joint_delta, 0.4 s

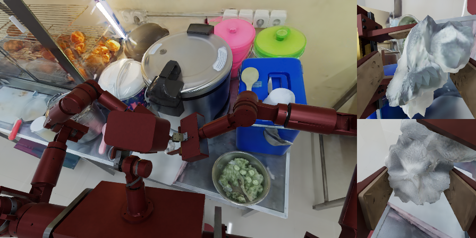R joints 53 68 -4 -103 124 39 -32, 471 -9 246, -10 79 -61, 98 17 6, 44. L joints -38 79 -31 -96 -112 73 103, 483 22 271, -28 -74 -62, 6 63 -78, 55. Base. Head -10 66. Camera 228 -159 841, 50 20 -84, 15 -98 -15

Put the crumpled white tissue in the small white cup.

R500500500500500500500497 L497502500500500502500485 B500500500 E500500
